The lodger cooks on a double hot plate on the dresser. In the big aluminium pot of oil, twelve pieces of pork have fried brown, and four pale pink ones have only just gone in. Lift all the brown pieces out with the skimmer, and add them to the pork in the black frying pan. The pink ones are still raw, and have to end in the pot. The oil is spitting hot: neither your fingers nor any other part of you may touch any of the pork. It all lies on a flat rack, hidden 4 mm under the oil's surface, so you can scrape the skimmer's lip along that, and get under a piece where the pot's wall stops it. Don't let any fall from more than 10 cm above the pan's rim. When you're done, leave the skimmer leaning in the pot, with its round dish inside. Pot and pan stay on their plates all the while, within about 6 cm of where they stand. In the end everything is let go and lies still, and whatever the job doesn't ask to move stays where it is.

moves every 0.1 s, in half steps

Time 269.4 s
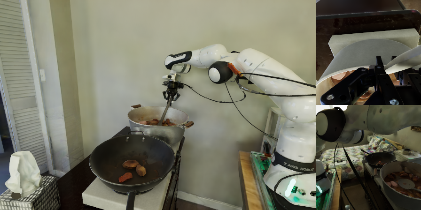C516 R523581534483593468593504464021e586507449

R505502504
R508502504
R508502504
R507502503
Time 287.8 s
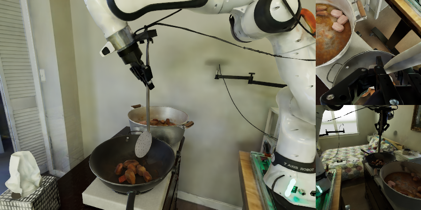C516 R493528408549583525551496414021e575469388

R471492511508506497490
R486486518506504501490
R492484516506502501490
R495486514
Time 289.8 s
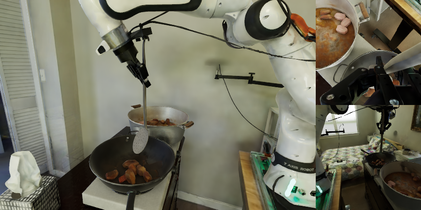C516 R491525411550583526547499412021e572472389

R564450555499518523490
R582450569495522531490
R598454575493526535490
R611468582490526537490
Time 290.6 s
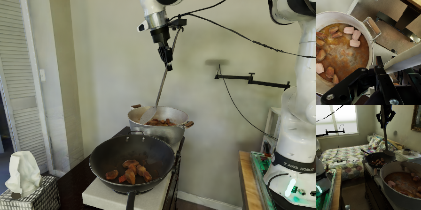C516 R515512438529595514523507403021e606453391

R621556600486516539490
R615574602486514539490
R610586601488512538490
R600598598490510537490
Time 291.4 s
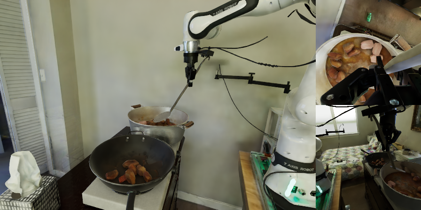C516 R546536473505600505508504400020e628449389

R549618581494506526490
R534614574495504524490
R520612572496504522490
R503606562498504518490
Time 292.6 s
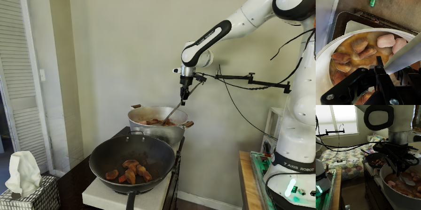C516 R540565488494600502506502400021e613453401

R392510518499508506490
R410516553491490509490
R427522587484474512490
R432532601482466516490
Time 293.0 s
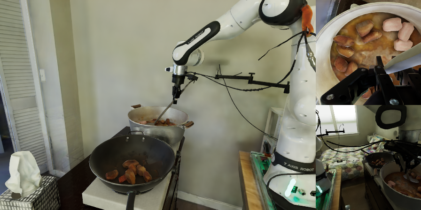C516 R527565493491600498513500401021e604456407

R435544601483466514490
R451540545493492515490
R461532484505518516490
R468526407514548517490
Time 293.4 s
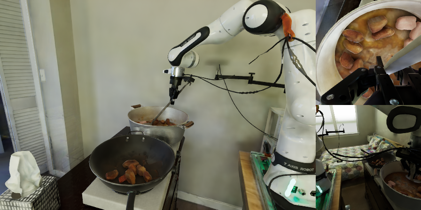C516 R524569500488599495518497402021e599461413

R469522357523570518490
R480516366519558516490
R483514374516552518490
R483520394514548519490
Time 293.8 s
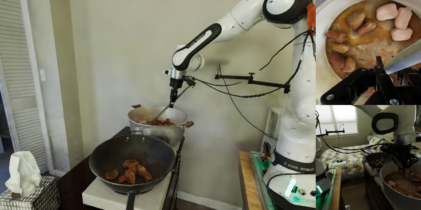C516 R522569485486599504499504400021e605455404

R500500500500500500490
R500500500500500500490
R497496507
R497498507
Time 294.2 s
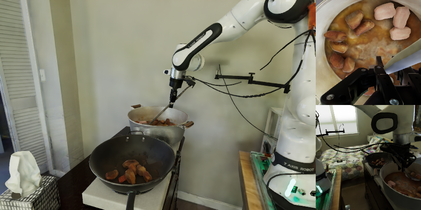C516 R522569484486599505497504400021e606455403

R499500506
R500500507
R500502507
R508520519499498513490
R517538530499498526490
R522552531499500533490
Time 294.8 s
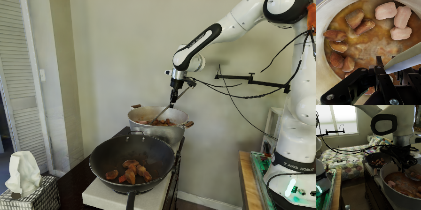C516 R522569485484599503499503400021e606455404

R523560525503502535490
R523564515504504536490
R523566508507506537490
R524554505507506534490
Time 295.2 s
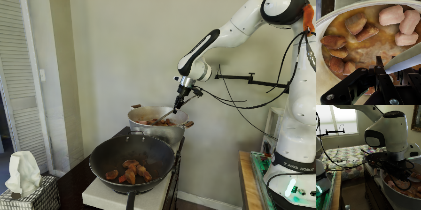C516 R528580487465594500499500400021e607455406

R524540505508506529490
R524500505507506517490
R529464506507506507490
R525456507507506503490
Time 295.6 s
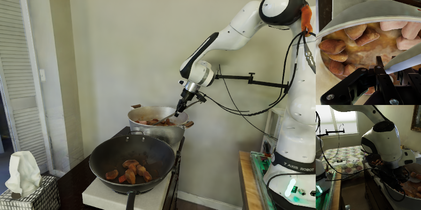C516 R530583487458591501499501400021e607456407

R524460505507506503490
R524470500504508502490
R525482497503508500490
R525488497502508499490
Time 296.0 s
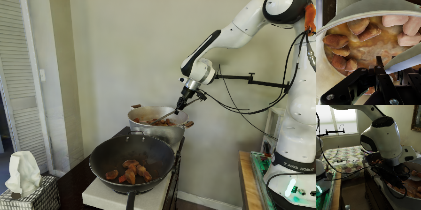C516 R530580488458591502500503400021e609455405

R523488498502508499490
R522488499503508500490
R516488501503506500490
R508492501
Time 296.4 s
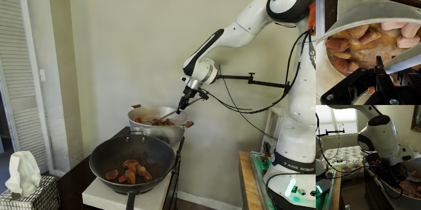C516 R533579488458591504497503400021e611454404

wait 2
R497504502
R497504502
R497504502
R497504502
R495504504
R495504504
R495504504
R495504504
R501490494498500501490
R505476486
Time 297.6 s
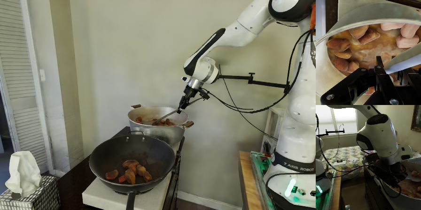C516 R534578487458591505496503400021e612453403

R515452472497498502490
R521428458495498504490
R526406434494496505490
R535392415491492504490
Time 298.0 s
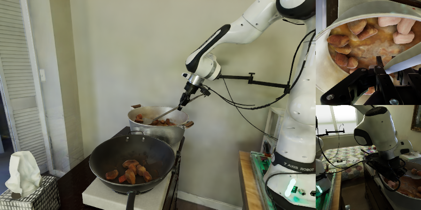C516 R534571485459591505497504400021e617452398

R539386400491490504490
R541386389491488501490
R535390378494484499490
R530396370495482496490
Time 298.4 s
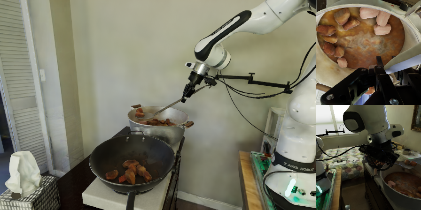C516 R537555472459591500503501400021e630449387

R517406362496480491490
R507416359498478487490
R494426359502476479490
R483436360504474475490
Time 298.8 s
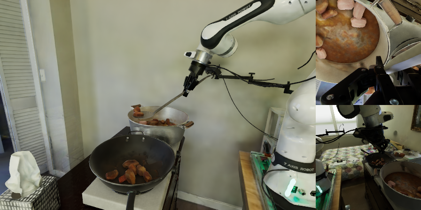C516 R535543453466594496515502401021e639450375

R468444363508474467490
R454446368510474463490
R440448376513474453490e464494511
R432450382516474447490e436490534
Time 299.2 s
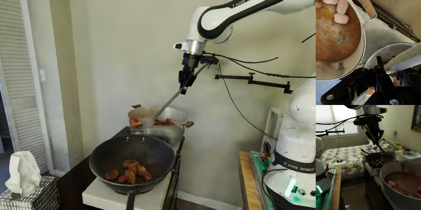C516 R528536432485599501529506404021e638451370

R424456395518474443490
R414462404517476438490
R408468416519478434490
R401472424521478433490
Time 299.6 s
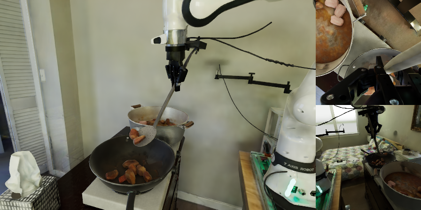C516 R518530416513598516544509411021e625450376

R399476432519480434490
R400480437517482438490
R412484450513488446490
R424488459511492450490
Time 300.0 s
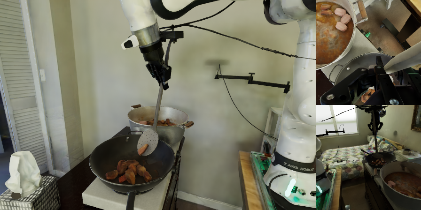C516 R506527406535588532556508417021e600454387

R448492476504498465490
R469494488500502476490
R488494497497504485490
R503488500497504490490
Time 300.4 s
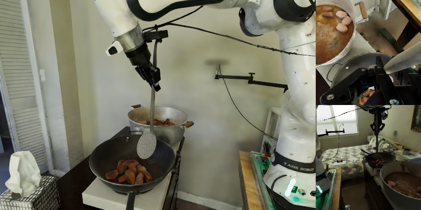C516 R500528403543584534557504418021e586461391

R510484500496502491490
R513486498499500491490
R510492497497500492490
R508500497498498494490
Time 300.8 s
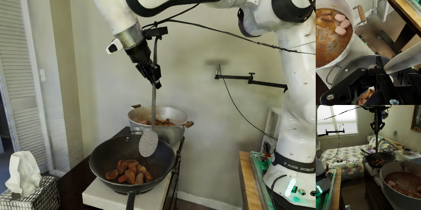C516 R501525403545583533555503417021e585462391

R503504498
R503504500
hold
hold
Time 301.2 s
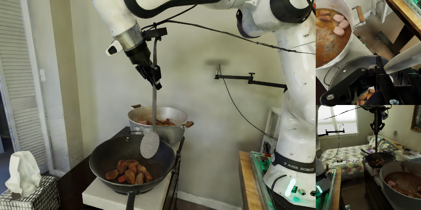C516 R501526403546582533556502417021e584462391

hold
hold
hold
hold
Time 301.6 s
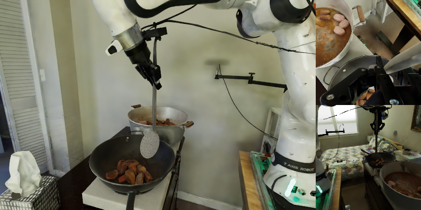C516 R501526403546582533556501417021e584462391

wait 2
R508492501499512506490
R517484500499524508490
R527474500499544516490
R536468496498560521490
R544462496497574527490
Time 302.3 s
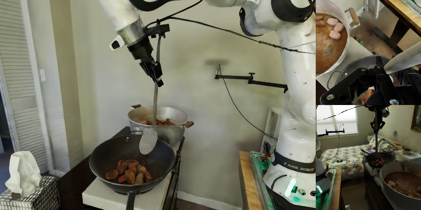C516 R503523404546585524541504409021e587461392

R548462498499582530490
R548468502502588533490
R545476504503592535490
R541488510507594537490
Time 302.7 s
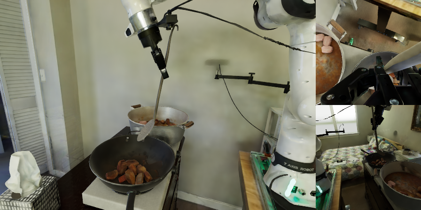C516 R509516405540591505500506400021e597456391

R539498516510596537490
R538514525511596536490
R535526531514594537490
R533546543516592535490
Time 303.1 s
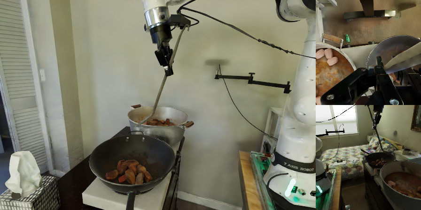C516 R512515411525597496457507410021e610451387

R532560548517590534490
R531580557518586532490
R529592561517582530490
R527608562517576527490
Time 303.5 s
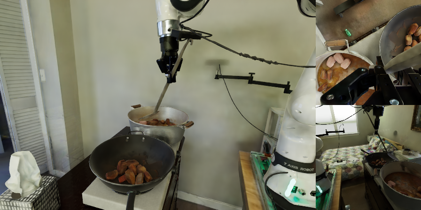C516 R515525420511599499426507433021e620450381

R526618563516570525490
R523626562514562522490
R522630561511554519490
R518628559509546516490
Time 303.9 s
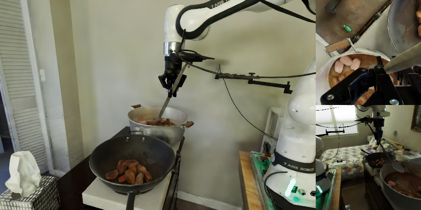C516 R517540429503600503412504453021e623449379

R515624558508540514490
R507616557507534513490
R499610557507528510490
R492592557505520506490
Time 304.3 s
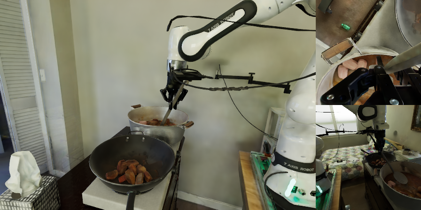C516 R520559438499600505406501466021e620450383

R487576557504516505490
R479550570504512505490
R472528584504510505490
R469516597502510503490
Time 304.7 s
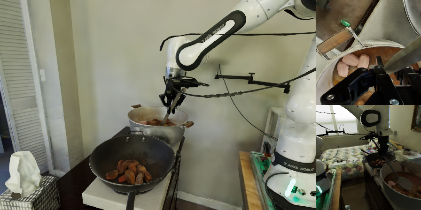C516 R518565446498600507405500469021e615450389

R463512603501508504490
R461514600501508502490
R458516592501508502490
R414522565506530491490
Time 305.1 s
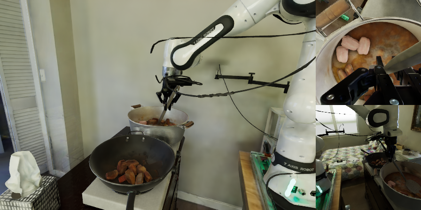C516 R515565458497600508404500471021e610452395

R373524540510552483490
R406526533509538489490
R450528541507514500490
R537530572503476515490
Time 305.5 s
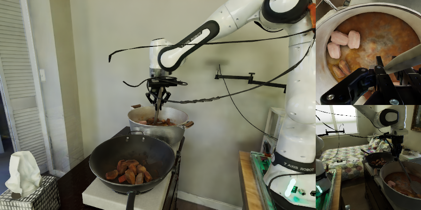C516 R503567463504599512402506482021e601457404

R565524574503470518490
R599522576500454524490
R598522570503458525490
R590526566505462524490
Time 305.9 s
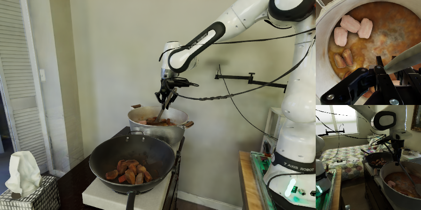C516 R514568472494599510408498462021e606454402

R577528563508468521490
R517528530511500509490
R500500500500500500490
R500500500
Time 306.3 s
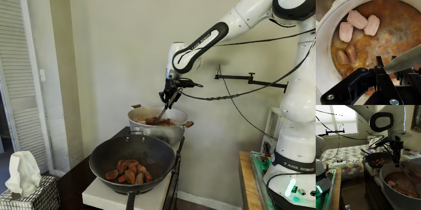C516 R517568474491599511410497457021e609454401

hold
hold
hold
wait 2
R501524492511500505490
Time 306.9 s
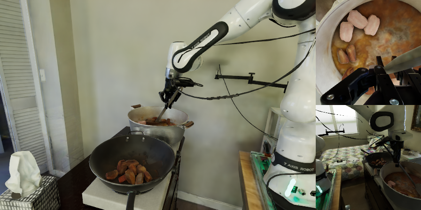C516 R517568474492599511410497457021e609454401

R507548485524500510490
R508566477533500511490
R500500500500500500490
hold
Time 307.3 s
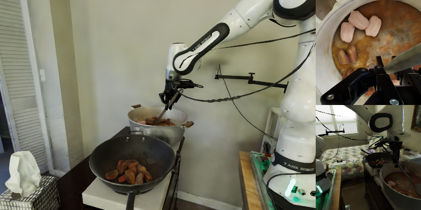C516 R517569473493599512410499456021e609453401

R497490507
R499494506
R499498506
R500498503
hold
R505516494509500506490
R510534483517500510490
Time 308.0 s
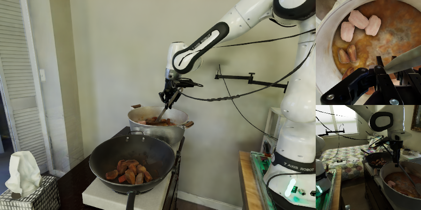C516 R517569473492599513410499456020e609453400

R513554473529500513490
R515568462538500515490
R514576461542502517490
R511576467540502518490
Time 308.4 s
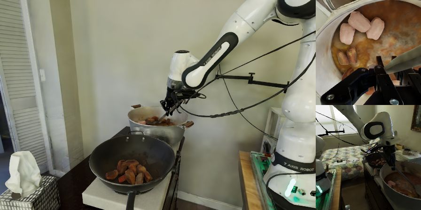C516 R519578468490595530411505454020e609453398

R508554480528504519490
R503522488517504517490
R500498490511504515490
R499470488507504513490
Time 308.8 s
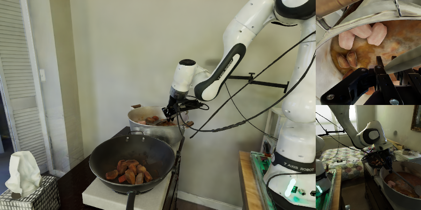C516 R520583466486591539411506455020e609453399

R498448484503504510490
R500426463503502510490
R501408440505502511490
R507400407507500507490
